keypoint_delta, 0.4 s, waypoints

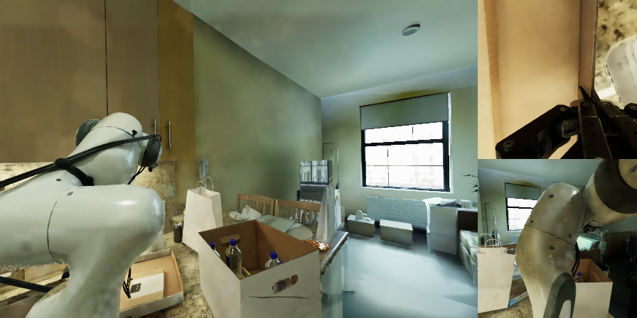R -588 534 765, 5 100 3, -90 6 -43, 4. Camera 574, 0 0 100, 100 2 0

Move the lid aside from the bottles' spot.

R537492426488501507507500497
